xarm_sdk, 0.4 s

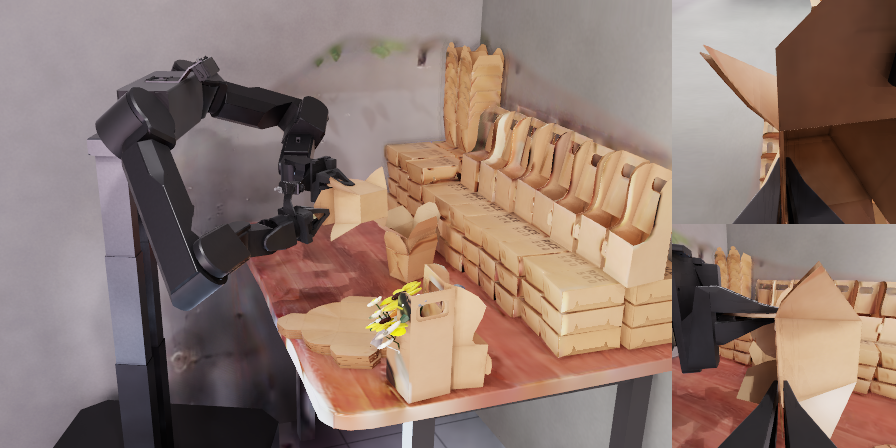R 363 -31 246, 70 70 13, 70 -71 7, 4. L 415 30 294, 86 -51 0, 0 -1 -100, 2. Camera 563 -1705 835, -10 93 -34, 99 10 0
right.set_servo_cartesian([363.2, -30.8, 245.7, 28.9, -81.5, -164.3])
right.set_gripper_position(32)
left.set_servo_cartesian([415.1, 30.0, 294.2, -89.8, -0.3, -120.4])
left.set_gripper_position(20)

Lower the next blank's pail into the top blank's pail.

right.set_servo_cartesian([362.6, -30.6, 246.5, 29.0, -81.5, -163.9])
right.set_gripper_position(123)
left.set_servo_cartesian([413.6, 30.6, 292.8, -90.1, -0.4, -120.6])
left.set_gripper_position(0)
